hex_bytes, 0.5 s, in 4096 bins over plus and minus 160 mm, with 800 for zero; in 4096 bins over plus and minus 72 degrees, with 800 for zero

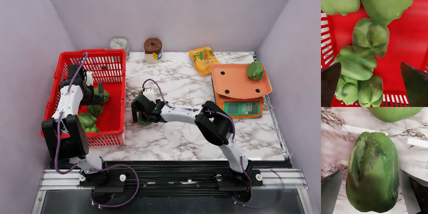R -81 933 473, -27 77 57, 96 15 25, 97. L -340 839 485, -8 92 39, 99 3 12, 100. Camera 959, 0 87 49, 100 0 0

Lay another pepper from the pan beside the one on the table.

802805800800800800117800800800800800800074
